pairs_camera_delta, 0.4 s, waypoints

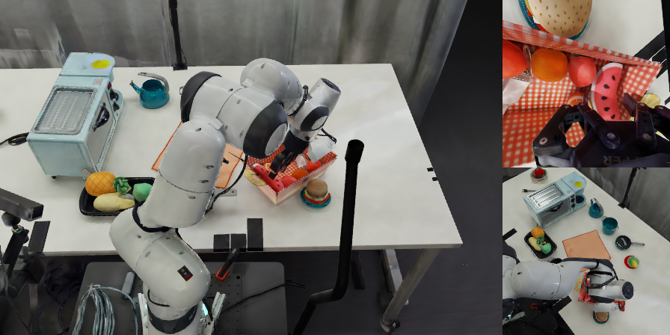R 82 18 1404, -40 72 56, -54 31 -78, 62. Camera 1157, 0 -65 -76

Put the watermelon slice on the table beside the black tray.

position x=-12 y=+22 z=+18 rotation rx=+0.1 ry=+0.1 rz=+0.0 grip=+1
